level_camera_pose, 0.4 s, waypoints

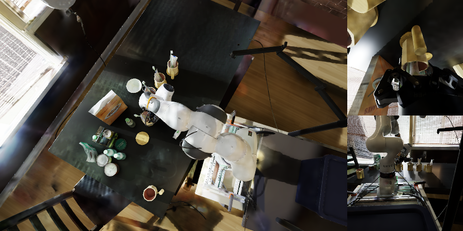R -191 1232 291, -48 82 -32, 54 0 -84, 81. Camera 1337, 0 97 24, 100 0 0
R452808323452582468554500416081

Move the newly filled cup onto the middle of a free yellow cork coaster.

R452809324452582469555500417088
